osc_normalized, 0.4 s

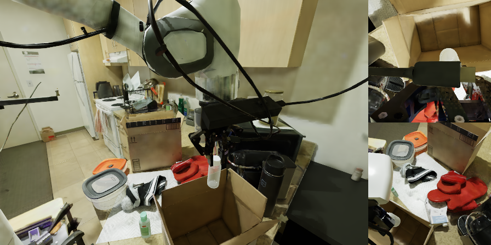R 478 -278 376, 10 -2 -99, -86 50 -10, 26. Camera 187 -458 611, 65 67 -36, 72 -70 0

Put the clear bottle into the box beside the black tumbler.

[0.017, -0.009, -0.360, -0.005, -0.006, 0.012, 0.99]
